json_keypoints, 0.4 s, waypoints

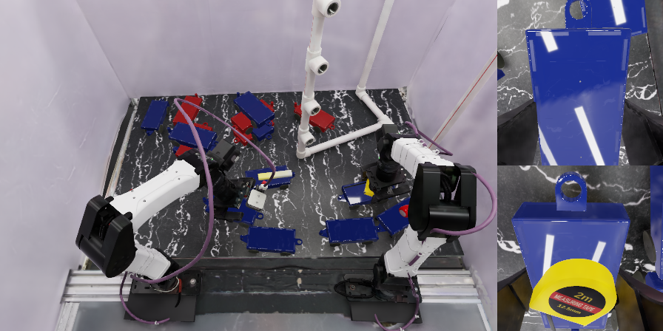R 292 -318 48, 1 -18 -98, -97 -24 3, 71. L 189 107 122, -12 -49 -86, -96 28 -2, 71. Camera -175 15 939, 53 6 -84, 4 -100 -5
{"right": {"points": [290.2, -295.5, 166.4, 335.6, -307.0, 47.0, 247.6, -328.5, 49.9]}, "left": {"points": [203.8, 165.0, 225.6, 145.4, 119.4, 121.0, 232.4, 94.0, 122.7]}}

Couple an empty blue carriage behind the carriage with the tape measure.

{"right": {"points": [288.5, -296.5, 155.7, 331.8, -307.4, 37.8, 257.1, -327.9, 37.7]}, "left": {"points": [233.0, 27.3, 223.9, 200.2, -44.3, 125.2, 278.3, -44.1, 130.2]}}
